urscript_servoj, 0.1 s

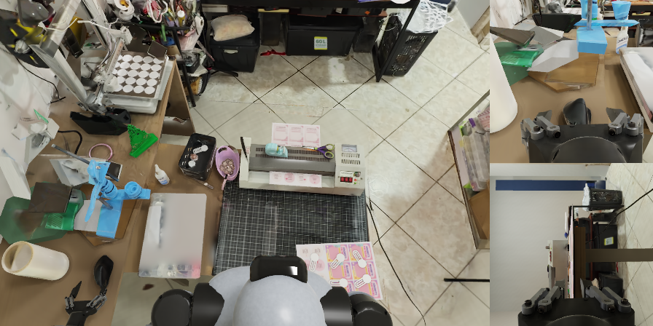R joints -131 77 27 87 108 3 -77, 67 -309 4, 99 -11 -1, -1 0 -100, 24. L joints 150 -69 -83 -102 -57 -14 37, 100 589 102, 86 6 -51, 8 -100 0, 85. Camera -16 42 1273, 45 3 -89, 2 -100 -2
servoj([-2.2780, 1.3453, 0.4783, 1.5162, 1.8904, 0.0479, -1.3439]) # right
rq_move(188) # right
servoj([2.6142, -1.2125, -1.4418, -1.7876, -0.9867, -0.2392, 0.6437]) # left
rq_move(12) # left

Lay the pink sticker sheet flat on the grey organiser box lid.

servoj([-2.2777, 1.3599, 0.4658, 1.5254, 1.8911, 0.0657, -1.3409]) # right
rq_move(186) # right
rq_move(11) # left
